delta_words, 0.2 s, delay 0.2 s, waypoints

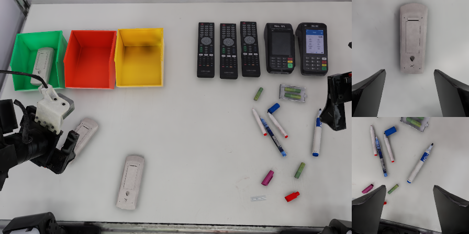R 322 528 250, -14 83 54, 97 0 24, 74. L -308 629 218, 20 83 53, 86 12 -50, 77. Camera 703, -3 91 42, 100 4 0

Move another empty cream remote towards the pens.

R right 0 tipaway 0 open 1 L left 2 down 13 away 6 tipaway 0 close 7
